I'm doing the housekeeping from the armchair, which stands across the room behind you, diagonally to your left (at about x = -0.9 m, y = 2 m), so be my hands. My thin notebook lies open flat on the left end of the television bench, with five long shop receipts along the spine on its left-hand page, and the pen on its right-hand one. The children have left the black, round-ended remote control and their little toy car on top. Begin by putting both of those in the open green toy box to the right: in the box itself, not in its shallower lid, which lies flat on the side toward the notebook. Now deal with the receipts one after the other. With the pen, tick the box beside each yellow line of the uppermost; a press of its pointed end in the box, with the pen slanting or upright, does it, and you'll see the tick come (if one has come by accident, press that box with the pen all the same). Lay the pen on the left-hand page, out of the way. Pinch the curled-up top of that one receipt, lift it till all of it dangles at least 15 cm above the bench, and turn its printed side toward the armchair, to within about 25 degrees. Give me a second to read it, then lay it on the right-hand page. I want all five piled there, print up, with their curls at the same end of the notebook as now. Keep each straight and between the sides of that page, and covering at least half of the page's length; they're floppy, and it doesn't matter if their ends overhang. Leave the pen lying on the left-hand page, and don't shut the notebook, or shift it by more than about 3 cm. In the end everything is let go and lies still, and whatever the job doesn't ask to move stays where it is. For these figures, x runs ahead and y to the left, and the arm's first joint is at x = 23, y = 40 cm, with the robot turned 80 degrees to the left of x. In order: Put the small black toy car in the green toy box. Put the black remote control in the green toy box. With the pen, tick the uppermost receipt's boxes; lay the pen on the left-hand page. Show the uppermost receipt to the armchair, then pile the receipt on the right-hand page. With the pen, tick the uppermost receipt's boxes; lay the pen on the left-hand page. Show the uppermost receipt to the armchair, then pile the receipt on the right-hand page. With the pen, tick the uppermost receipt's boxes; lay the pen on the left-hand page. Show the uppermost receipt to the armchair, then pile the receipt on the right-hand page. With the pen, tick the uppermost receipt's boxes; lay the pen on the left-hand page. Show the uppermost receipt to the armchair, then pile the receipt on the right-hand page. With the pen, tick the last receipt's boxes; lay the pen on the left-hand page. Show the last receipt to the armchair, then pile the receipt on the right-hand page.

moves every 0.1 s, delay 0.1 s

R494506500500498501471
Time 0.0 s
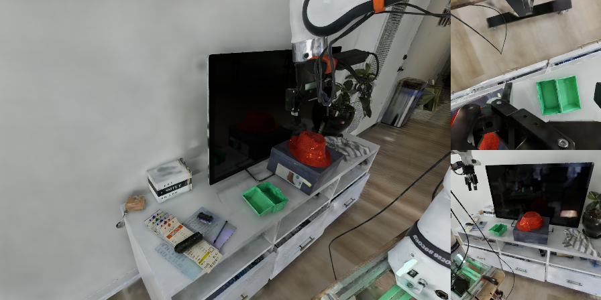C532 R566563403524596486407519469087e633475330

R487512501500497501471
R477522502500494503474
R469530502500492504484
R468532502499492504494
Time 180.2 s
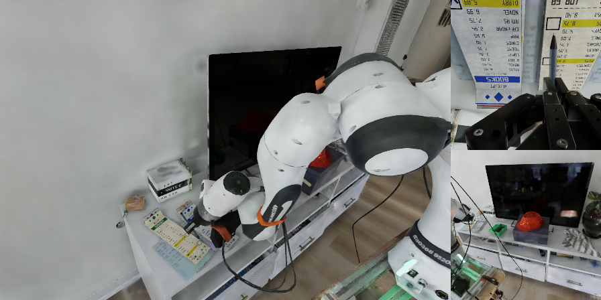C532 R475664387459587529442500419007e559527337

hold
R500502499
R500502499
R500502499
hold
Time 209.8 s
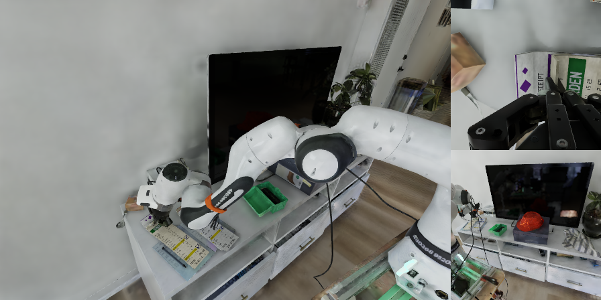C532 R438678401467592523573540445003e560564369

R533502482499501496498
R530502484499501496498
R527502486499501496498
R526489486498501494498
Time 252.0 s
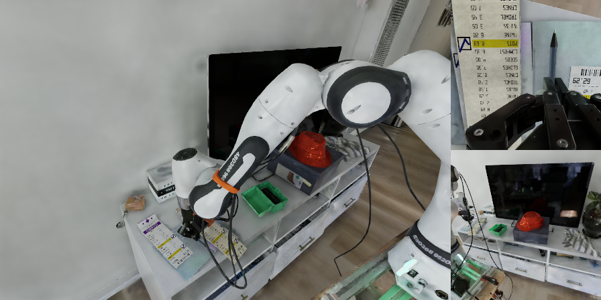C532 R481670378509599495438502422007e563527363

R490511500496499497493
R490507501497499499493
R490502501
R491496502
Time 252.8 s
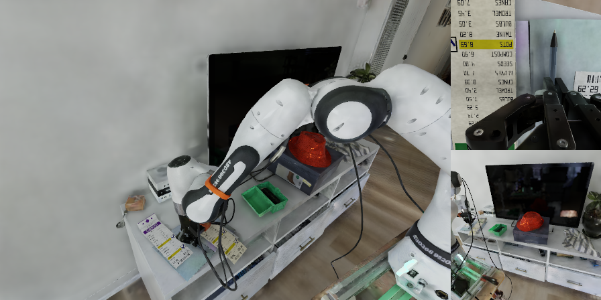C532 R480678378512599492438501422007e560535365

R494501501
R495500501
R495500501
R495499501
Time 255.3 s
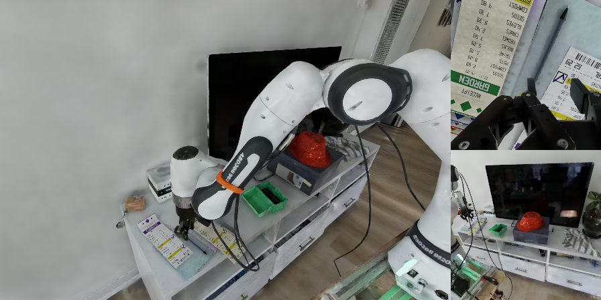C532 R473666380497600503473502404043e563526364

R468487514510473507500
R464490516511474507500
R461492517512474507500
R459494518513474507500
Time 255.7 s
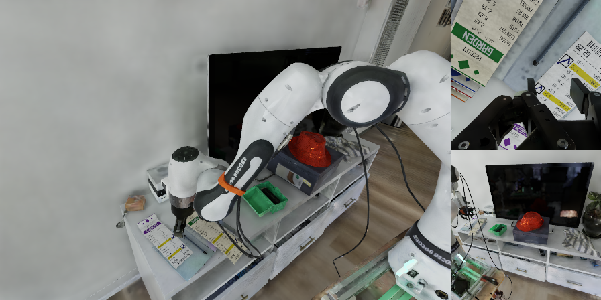C532 R466664382490599509498508400043e563527364

R459494519514474507500
R458494519514474506500
R458493519515474506500
R457492519515475506500
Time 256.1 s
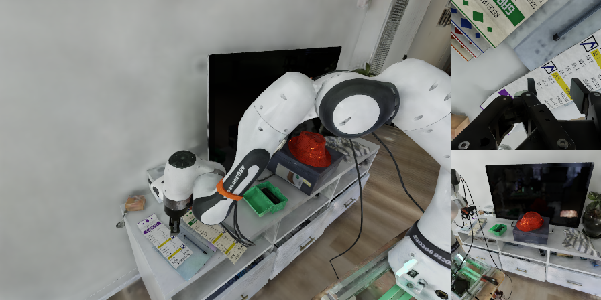C532 R457665386481597516524520405043e560533363

R456492519516475506500
R456491519516475505500
R456491518517475505500
R455491519517475505500
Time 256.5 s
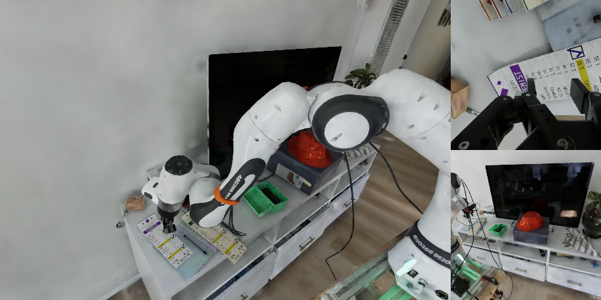C532 R449666389474594522542531415043e559539362

R454492519518475504500
R456496519516478504500
R458499518515482504500
R462500517512486504500
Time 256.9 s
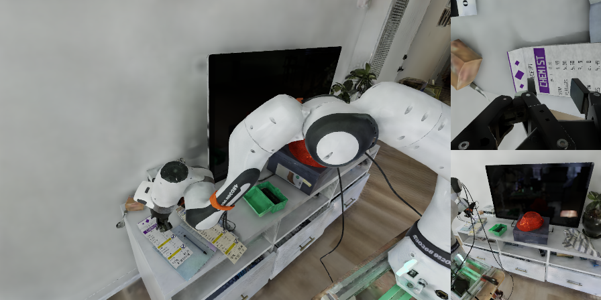C532 R440668393467590528560542432043e557548362

R467498515510489504500
R472497513508492504500
R476495513507494503500
R479494513506496503500
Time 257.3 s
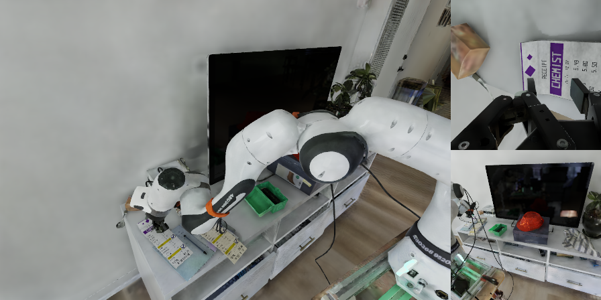C532 R435671394464589529564546438043e557557362

R481493513506496502500
R483493513505497502500
R484493513505498502500
R485492512504498501500
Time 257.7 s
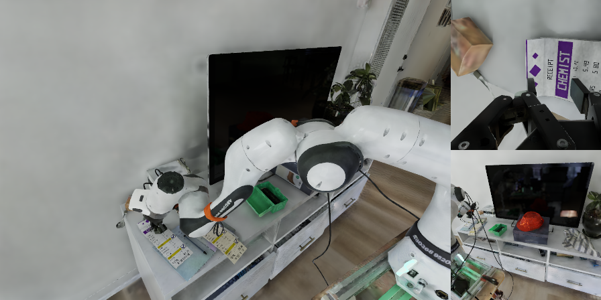C532 R433674395462588530565548441043e557562362

R487490511504499501500
R488488509503499501500
R489487508
R490486507
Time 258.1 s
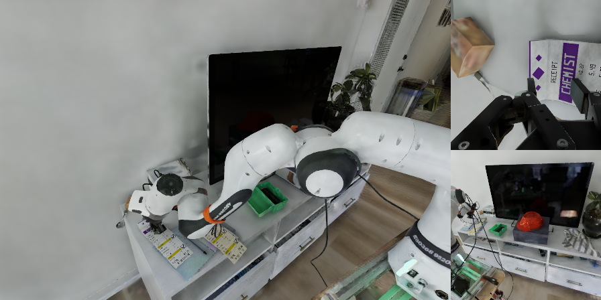C532 R431675396462587531565549442043e557566362

R491485507
R493487505
R496492503
R499497501
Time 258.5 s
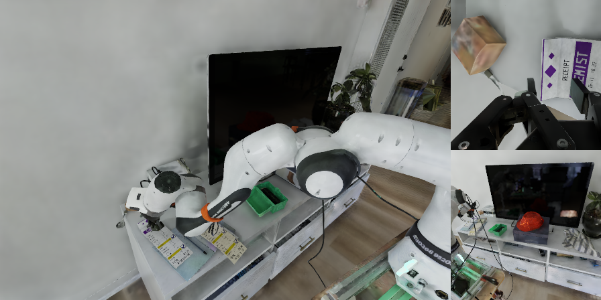C532 R429672398461586533565551443043e557567362

hold
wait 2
R501505503
R502508506
R502509507501500500500
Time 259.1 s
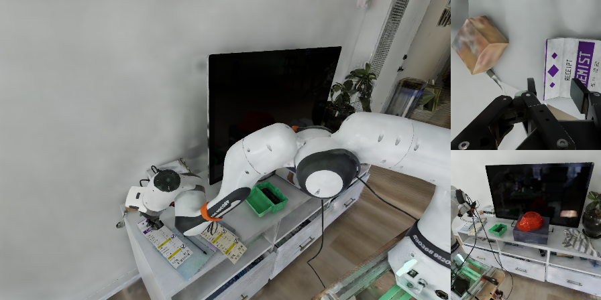C532 R429672399461586532565551443043e557567362

R500510507
R498509506
R497508505
R495508504
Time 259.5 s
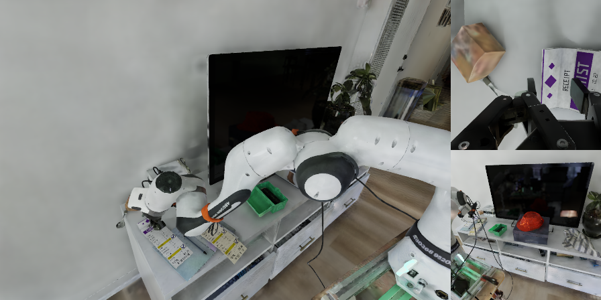C532 R430675401462586533565551444043e558571362

R494509504
R494507503
R494505501
R496503500
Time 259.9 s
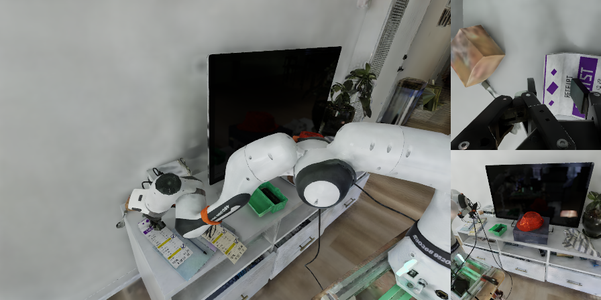C532 R430677402462586534566551444043e559575362

R498504499
R499504498
R499504498
R500503497
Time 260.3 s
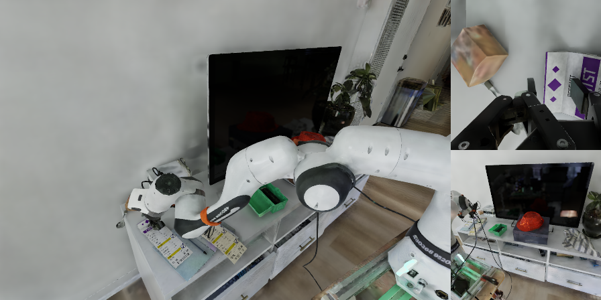C532 R429677402461586534565552444043e560577362

R500503497
R501503497
R501503497
R501503497
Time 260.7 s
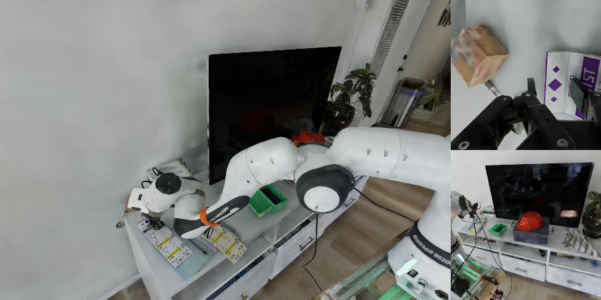C532 R428677403461586533565552444043e560578362

R501503497
R501503497
R501503497
R503503495499501498500
R505504493498501497500
R508505491495501494500
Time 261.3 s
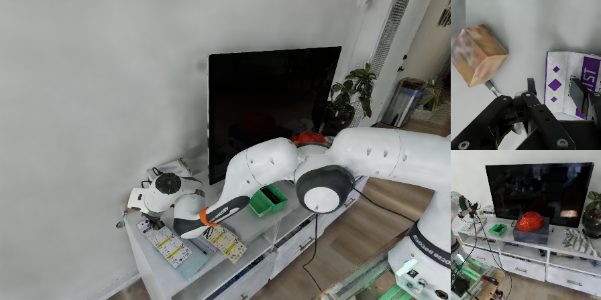C532 R428677403461586533565551444043e560579362

R511505488494500492500
R514506486492500490500
R516506485491500490500
R518506484491500489500
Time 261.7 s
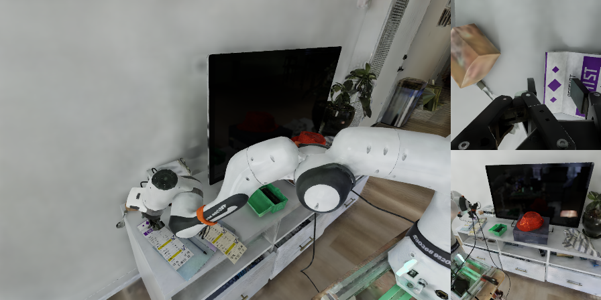C532 R430677401466589529567545441043e560578362

R520506483491500489500
R521506483491500489500
R521506482492499489500
R518505485494499491500
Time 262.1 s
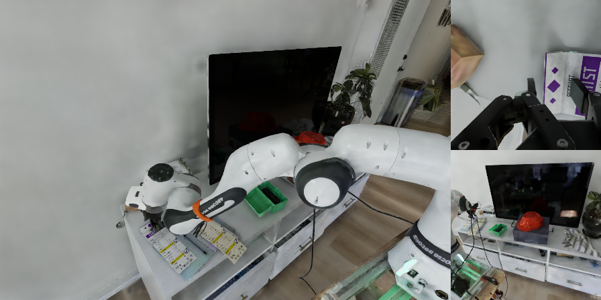C532 R433678398473594522570535438043e560577362

R517505485495499492500
R517505486495499492500
R516505487495500493500
R516505487496500493500
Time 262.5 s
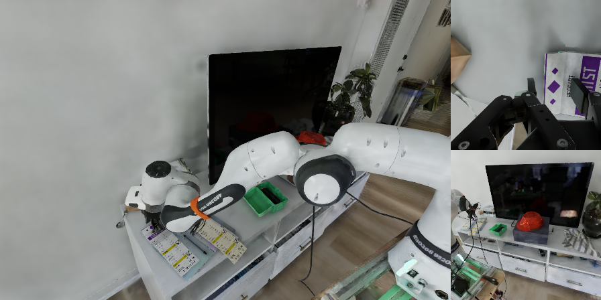C532 R435678396478596518572528436043e559576362

R515504488496500494500
R515503489497499494500
R514501489497499495500
R514500489498499495500
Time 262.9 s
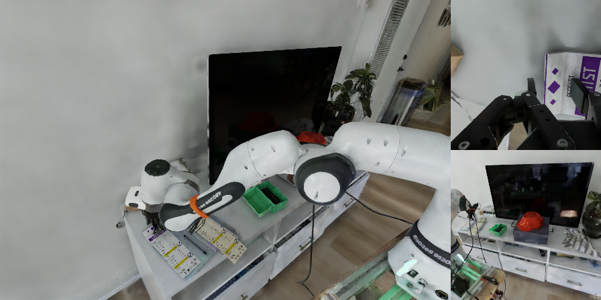C532 R436678395480597516572525436043e559575362

R515499489498500496500
R514499490499500496500
R512499492499500497500
R511499493
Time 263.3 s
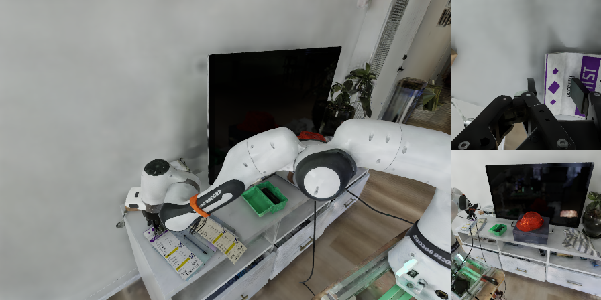C532 R438679393482597515573524436043e559573363

R509499495
R508499496
R508499496
R508500495
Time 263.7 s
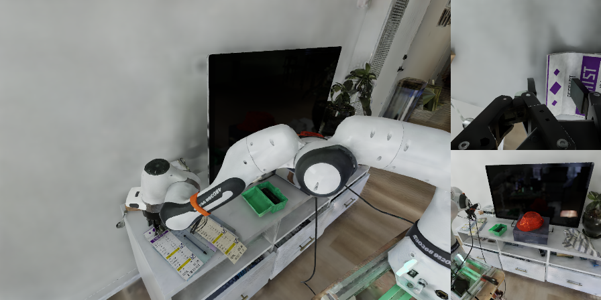C532 R438678393482597514573523436043e559571364

R509505494
R511510493500499497500
R510512494500499497500
R507511497
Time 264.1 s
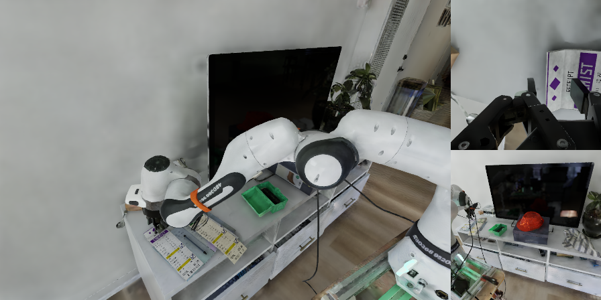C532 R439677392483598513573522435043e558567365

R503506500
R499502502
R499501503
R499501502
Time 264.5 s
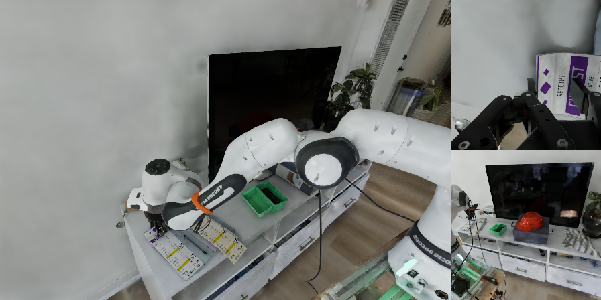C532 R441678391484598513574521436043e558567365

R498501502
R498501501
R498501501
R498501500
R498501500
R498501500
R498501500
hold
R499501499
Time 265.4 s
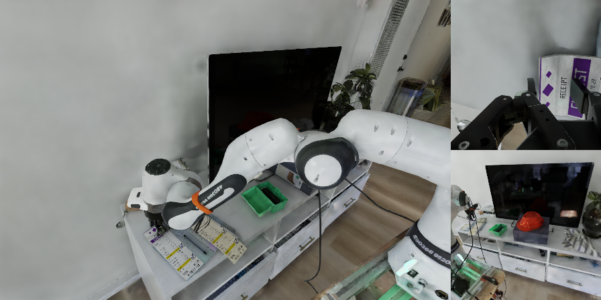C532 R440678392484598514573522436043e558567365

R500501498
hold
hold
hold
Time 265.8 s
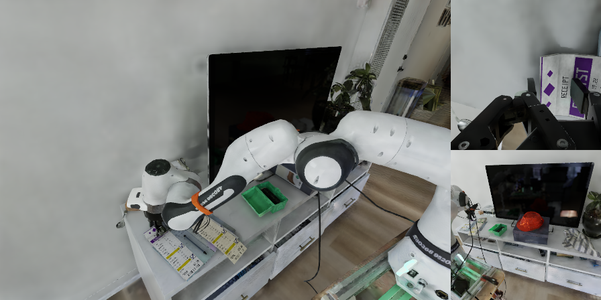C532 R440678392483598514573522436043e558568364

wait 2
R501500500500500499460
R501500500500500499460
R501500500500500500460
R500499500500500500470
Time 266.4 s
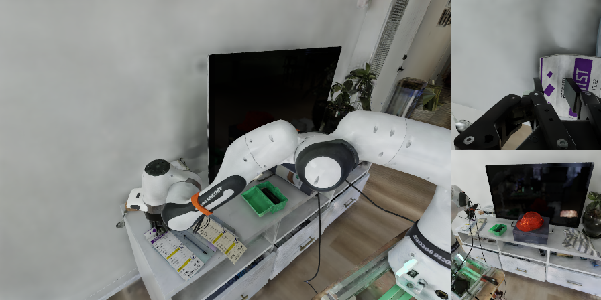C532 R440678392484598514573521436026e558568364

R499499500500500500479
R501501499500500500487
R503505498500500500492
R504505499500500500493
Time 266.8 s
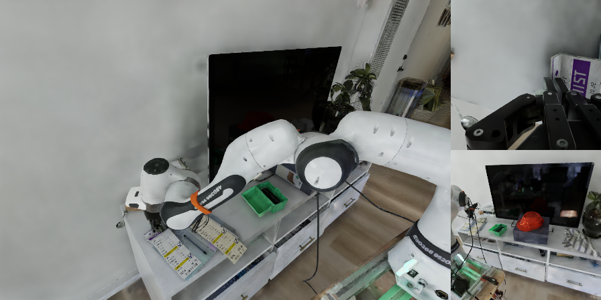C532 R439677392483597515573522436007e558568364

R504505499500500500493
R504505499500500500493
R504505499
R504505499
R504505499
R504505499
R504505499
R504505499
R504505499
R504505499
R504505499
R504505499
R504505499
R504505499
R506505497499500500514
R507504496
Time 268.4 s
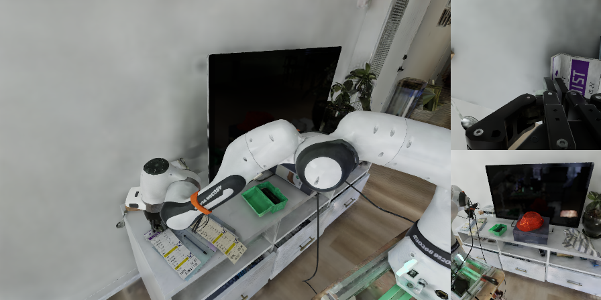C532 R439677392483597515573522436008e558568364

R508504495
R507501495500500500492
R505499497500500501487
R504499498500500501491
